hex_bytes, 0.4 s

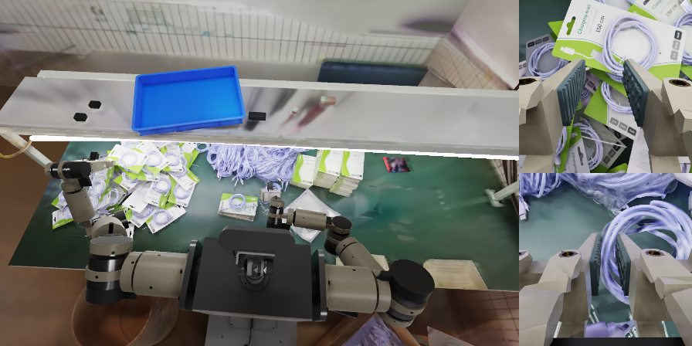R 60 1183 579, -9 82 57, 100 9 3, 12. L -658 1023 632, 4 80 60, 100 0 -7, 29. Camera 1242, 2 87 50, 100 -2 0

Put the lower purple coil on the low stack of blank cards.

8D58526B67208CE737FFF80080080080080080099C
